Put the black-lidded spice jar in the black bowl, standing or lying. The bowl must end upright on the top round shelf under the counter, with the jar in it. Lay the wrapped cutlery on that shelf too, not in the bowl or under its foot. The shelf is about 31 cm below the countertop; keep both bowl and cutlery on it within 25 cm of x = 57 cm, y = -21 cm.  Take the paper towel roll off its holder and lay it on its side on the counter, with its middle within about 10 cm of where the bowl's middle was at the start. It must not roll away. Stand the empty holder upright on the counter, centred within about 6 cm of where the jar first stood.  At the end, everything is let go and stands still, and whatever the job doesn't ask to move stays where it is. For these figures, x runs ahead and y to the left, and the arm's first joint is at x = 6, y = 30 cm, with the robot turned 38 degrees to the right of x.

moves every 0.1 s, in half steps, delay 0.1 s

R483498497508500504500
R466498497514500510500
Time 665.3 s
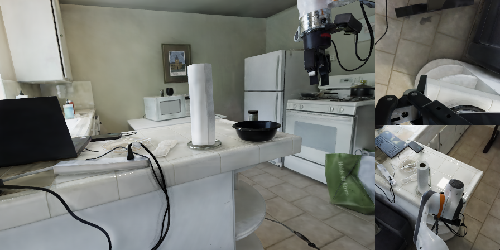C511 R605509415502598482422490438087e676428331

R437496493527500518500
R416494485536500524500
R433494478529502521500
R433494474532502524500
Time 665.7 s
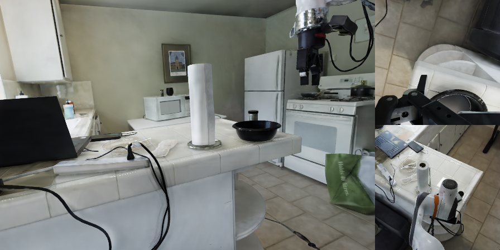C511 R595508416495600495424493435087e677429329

R428492477535502529500
R443494481527502525500
R435496477530502525500
R426494478534502528500
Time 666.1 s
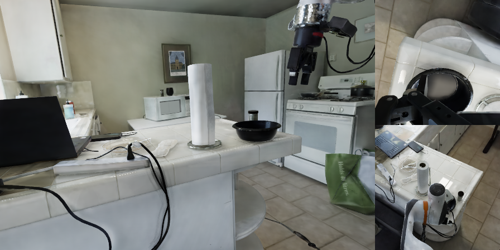C511 R585507414485598510425495434087e681430324

R441496482528502522500
R442496480528502522500
R445494485528502522500
R446492489528502522500
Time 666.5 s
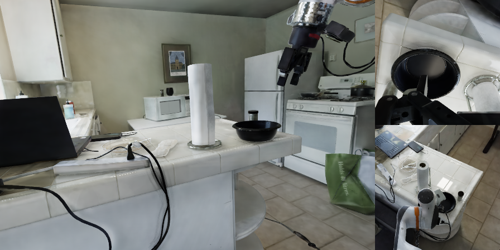C511 R574506412474594524426497433087e682432321

R466496490521502517500
R473496492519502513495
R477494494518502512495
R478492496520502511500
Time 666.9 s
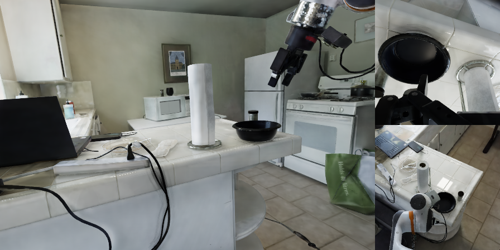C511 R568506411468589531426497433082e682432319

R481494497517502510500
R484494499516502509500
R488494501516502509500
R490494502515502507500
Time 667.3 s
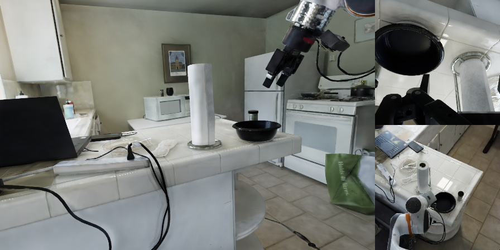C511 R563506410464586536427498432082e682432318

R490494502515504507500
R495494503513504505500
R499496506511504505500
R505496507508502504500
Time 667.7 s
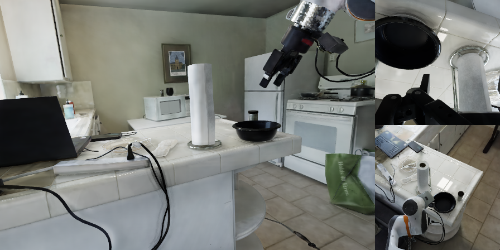C511 R561506409462584539427499432082e681432317

R507496507507502503500
R507496507507502503500
R507496507506502501500
R508496504
